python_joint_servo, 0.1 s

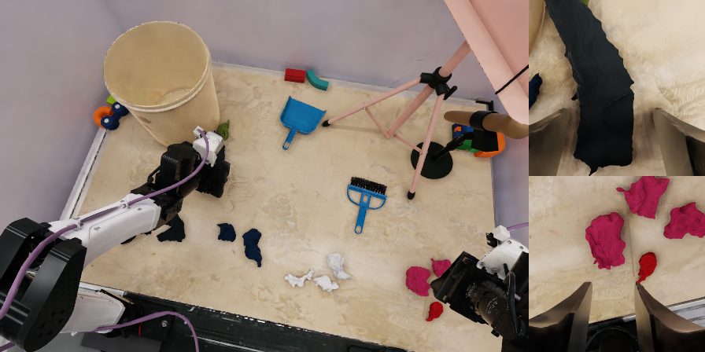R joints -19 59 48 -55 -1 0, 191 -363 124, 39 -13 -91, -32 -95 0, 38. L joints -13 98 41 15 2 4, 385 203 19, 70 -23 -67, -31 -95 0, 78. Camera 147 10 755, 32 6 -94, 19 -98 0
right.servo_j([-0.331, 1.024, 0.833, -0.965, -0.020, -0.005])
right.gripper.move(0.038)
left.servo_j([-0.234, 1.715, 0.716, 0.259, 0.034, 0.070])
left.gripper.move(0.078)

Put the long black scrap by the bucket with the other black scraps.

right.gripper.move(0.039)
left.servo_j([-0.229, 1.778, 0.716, 0.335, 0.045, 0.083])
left.gripper.move(0.070)
